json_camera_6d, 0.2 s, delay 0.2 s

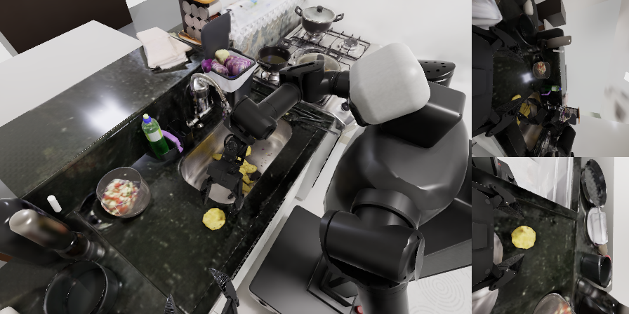R -67 188 815, -30 89 33, -87 -40 29, 92. L -104 273 539, -51 -51 70, 85 -44 30, 92. Camera 822, -1 -58 -81
{"right": {"position": [-0.067, 0.188, 0.815], "rotation": [-0.395, 0.201, -0.896, -0.867, -0.404, 0.292], "gripper": 0.092}, "left": {"position": [-0.104, 0.273, 0.539], "rotation": [-0.153, -0.742, -0.652, 0.848, -0.438, 0.300], "gripper": 0.092}}

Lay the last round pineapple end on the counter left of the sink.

{"right": {"position": [-0.063, 0.154, 0.861], "rotation": [-0.447, 0.165, -0.879, -0.822, -0.463, 0.331], "gripper": 0.092}, "left": {"position": [-0.104, 0.273, 0.539], "rotation": [-0.153, -0.742, -0.652, 0.848, -0.438, 0.300], "gripper": 0.092}}
